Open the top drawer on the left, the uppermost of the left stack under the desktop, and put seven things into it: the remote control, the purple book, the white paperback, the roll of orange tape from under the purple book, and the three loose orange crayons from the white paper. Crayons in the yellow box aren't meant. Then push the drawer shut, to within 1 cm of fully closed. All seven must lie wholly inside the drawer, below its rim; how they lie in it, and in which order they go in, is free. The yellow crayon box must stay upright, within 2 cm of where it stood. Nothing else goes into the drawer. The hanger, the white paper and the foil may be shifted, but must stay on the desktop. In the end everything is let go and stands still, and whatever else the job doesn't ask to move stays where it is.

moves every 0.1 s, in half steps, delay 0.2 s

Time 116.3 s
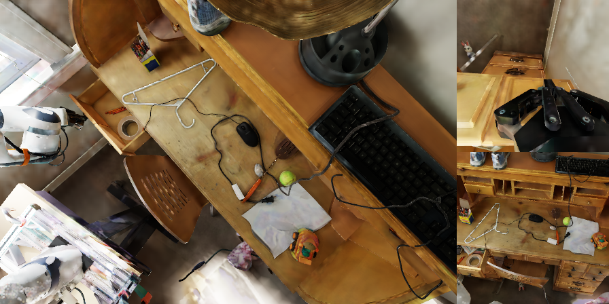C585 R340761314518596522426498567000e350606242

R615512611506502488500
R606512602506502488500
R591512588504502492500
R578512578502502493500
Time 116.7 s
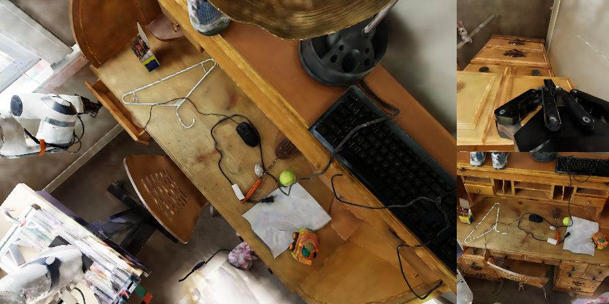C585 R357761330523594527426498567000e357612244

R565512565501502494500
R556512557
R547512549499502496500
R541512541
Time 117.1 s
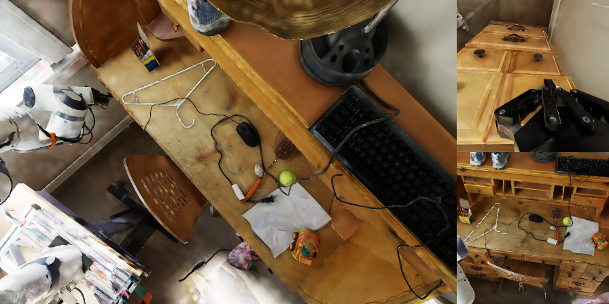C585 R367761338525592529426499567000e361617245

R529512533
R525510528
R527508527
R528506526
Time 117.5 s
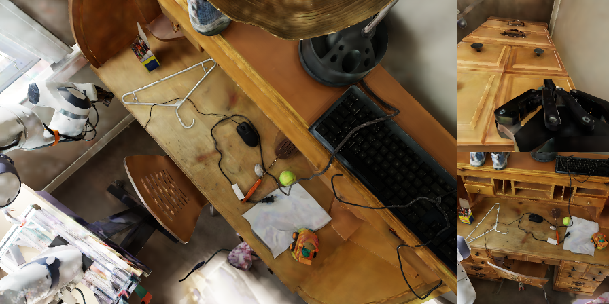C585 R368761341525592529426499567000e363619246

R530506525
R530504525
R529500523
R529496523
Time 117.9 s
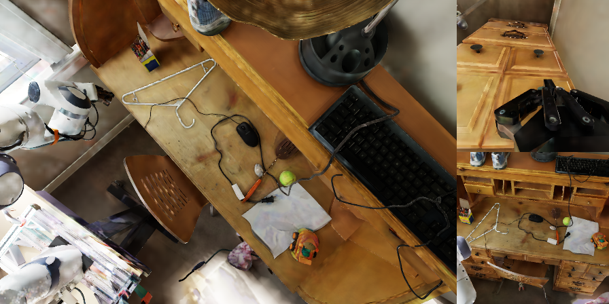C585 R368762341525593527427500568000e363620246

R529494523
R529492523
R529492523
R529492523
R529492523
R519490511
R509486498
R494476477503500495514
R479466458503500495505
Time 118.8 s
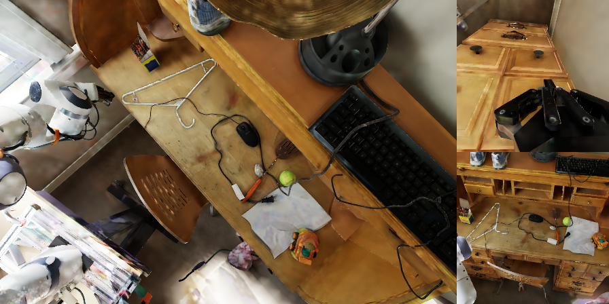C585 R368763341525593527427499568000e363620246

R477448446502500496517
R474430436502500499509
R477420434500500500527
R483416431498500501518
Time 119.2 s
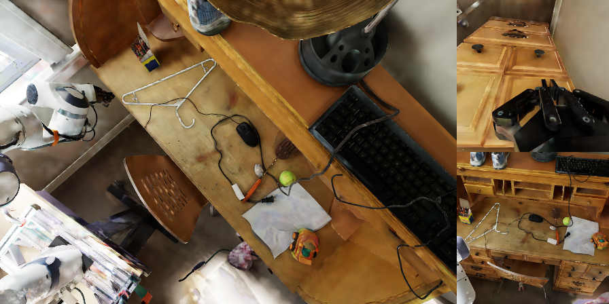C585 R367760339527592529426501567017e361617245

R485416430498502501530
R486418429498502504523
R485420427498502504530
R485422427498500504521
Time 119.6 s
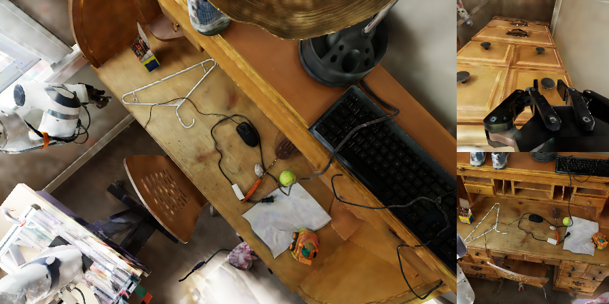C585 R366751336528592529426501567039e360608243

R485426427498500504526
R486428429498500504517
R487440433498500504519
R487450439498500504513
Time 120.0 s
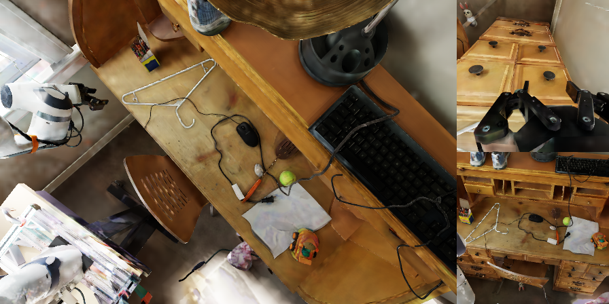C585 R366741332528591529426501568071e360598238

R487466446
R485478453
R485486459
R484490461
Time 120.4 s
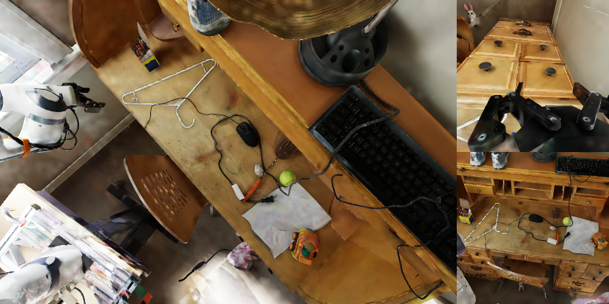C585 R366736329528591529426501568084e360593235

R485492466
R489496470
R494500479
R497502490
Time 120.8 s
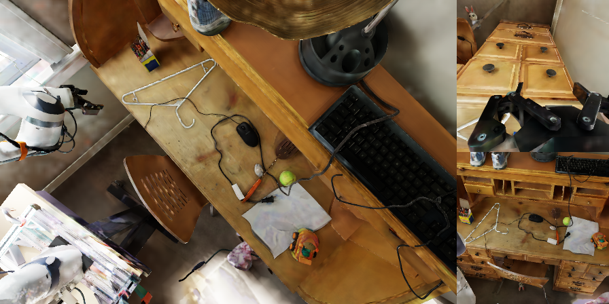C585 R365734326527592529426500567084e360590234

hold
R501504504
R501502507
R501502507
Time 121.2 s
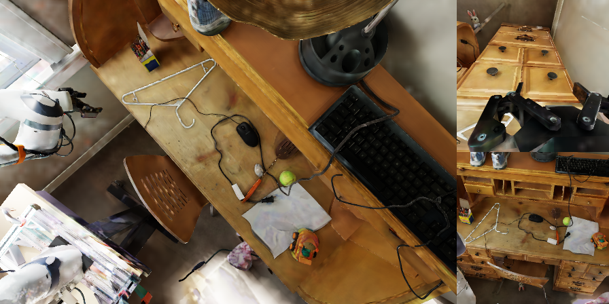C585 R365734323526592529426500568084e359589233

R501502507
R501502507
R501502507
R501502507
R501502507
R499504506
R501504504
R500506503
R501506502
R500506500
R500504500
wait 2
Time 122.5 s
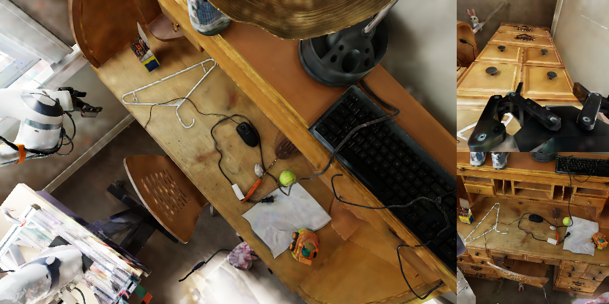C585 R365734324526592529426500568084e360589233

hold
hold
hold
hold
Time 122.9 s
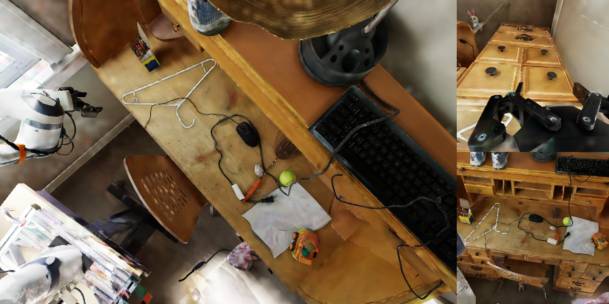C585 R365734324526592529426500568084e360589233

hold
hold
hold
hold
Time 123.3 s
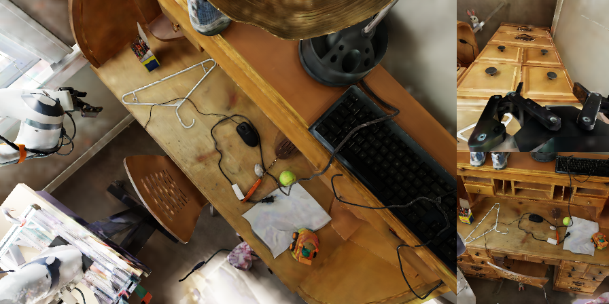C585 R365734324526592529426500568084e360589233

done
